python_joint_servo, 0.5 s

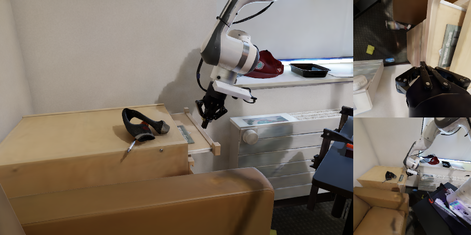R joints 0 50 13 -113 52 175 -9, 598 116 -37, 20 27 -94, 56 76 34, 4. Camera 83 883 341, 61 -71 -35, -76 -64 -1
arm.servo_j([-0.006, 0.872, 0.230, -1.976, 0.901, 3.050, -0.165])
arm.gripper.move(0.004)

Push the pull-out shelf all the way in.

arm.servo_j([0.177, 1.001, 0.110, -1.738, 0.825, 2.949, 0.028])
arm.gripper.move(0.005)
